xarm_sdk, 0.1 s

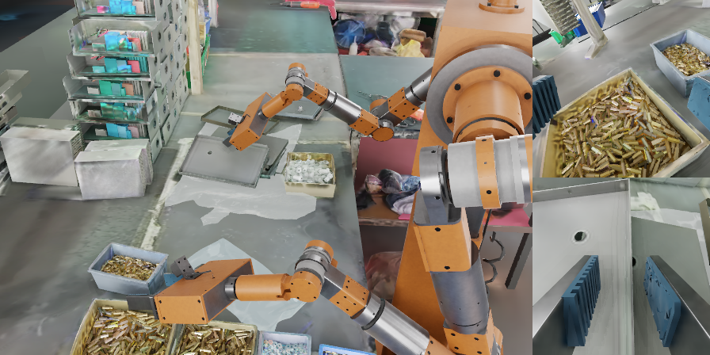R 612 -250 87, 72 -16 -67, 3 -96 27, 30. L 464 394 144, 93 1 -36, -11 -94 -32, 88. Camera 75 867 760, 30 -78 -55, -94 -35 0
right.set_servo_cartesian([612.2, -249.7, 87.3, 158.3, -43.5, 17.2])
right.set_gripper_position(286)
left.set_servo_cartesian([464.2, 394.4, 144.1, -138.0, -61.1, -45.1])
left.set_gripper_position(850)

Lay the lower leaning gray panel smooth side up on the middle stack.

right.set_servo_cartesian([608.0, -252.2, 89.2, 177.1, -45.1, 3.6])
right.set_gripper_position(485)
left.set_servo_cartesian([464.6, 393.3, 142.1, -138.2, -61.0, -44.9])
